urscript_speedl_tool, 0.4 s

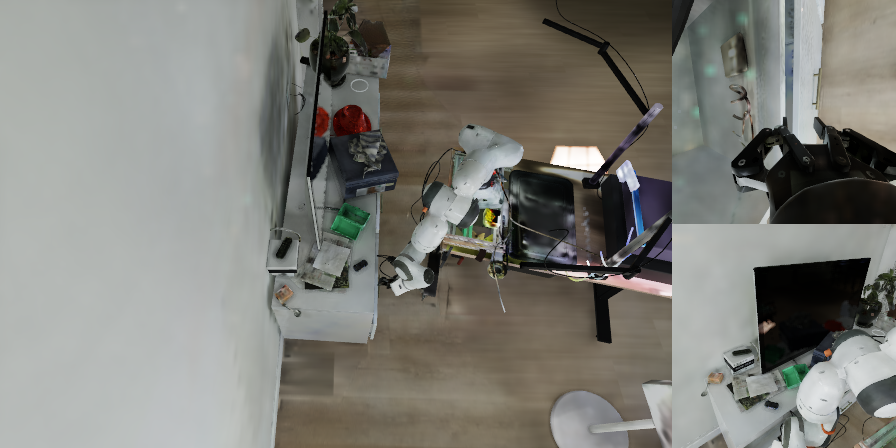R 234 1997 808, -47 85 23, 87 49 -7, 50. Camera 2320, 0 87 50, 100 0 0

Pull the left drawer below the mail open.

speedl(in_tool([-0.005, 0.001, 0.040, 0.04, 0.00, 0.00]), a=5)
rq_move(109)
